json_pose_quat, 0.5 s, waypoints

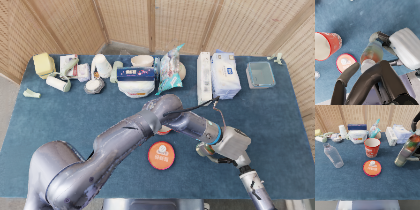R 336 -226 99, 17 97 -16, 99 -17 -1, 58, tips -30 86 131, -36 140 137, -34 79 81, -47 80 67, -56 85 47. L 342 -220 225, 8 15 -98, -46 -87 -17, 33, tips 22 94 119, 42 128 135, 33 86 75, 49 85 63, 61 85 46. Camera 231 -14 828, 36 0 -93, 3 -100 1
{"right": {"position": [0.336, -0.226, 0.099], "rotation": [0.422, -0.584, -0.486, -0.494], "gripper": 0.058, "thumb": [-0.030, 0.086, 0.131], "index": [-0.036, 0.140, 0.137], "middle": [-0.034, 0.079, 0.081], "ring": [-0.047, 0.080, 0.067], "little": [-0.056, 0.085, 0.047]}, "left": {"position": [0.342, -0.220, 0.225], "rotation": [0.085, -0.967, 0.240, -0.020], "gripper": 0.033, "thumb": [0.022, 0.094, 0.119], "index": [0.042, 0.128, 0.135], "middle": [0.033, 0.086, 0.075], "ring": [0.049, 0.085, 0.063], "little": [0.061, 0.085, 0.046]}}

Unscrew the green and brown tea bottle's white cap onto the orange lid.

{"right": {"position": [0.335, -0.225, 0.098], "rotation": [0.424, -0.584, -0.486, -0.493], "gripper": 0.012, "thumb": [-0.030, 0.085, 0.131]}, "left": {"position": [0.342, -0.221, 0.226], "rotation": [0.084, -0.992, -0.090, 0.006], "gripper": 0.000}}
